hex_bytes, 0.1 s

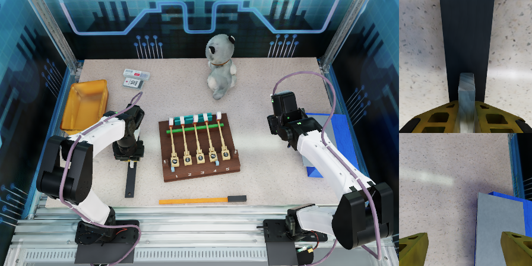R 295 783 505, 29 71 64, 91 -40 3, 61. L -245 915 418, -7 100 -2, 100 7 3, 10. Camera 956, 0 87 50, 100 0 0

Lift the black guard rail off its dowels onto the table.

8008008008008008005B07F87FC8148017F7801FFF
